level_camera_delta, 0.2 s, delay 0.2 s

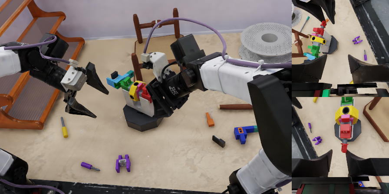R -48 585 495, -67 68 30, 55 19 81, 47. L -223 549 510, 80 55 -24, -42 23 -88, 77. Camera 701, -12 73 68, 99 16 0

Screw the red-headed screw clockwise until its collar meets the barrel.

R501491519571500492499 L500500500500500500501
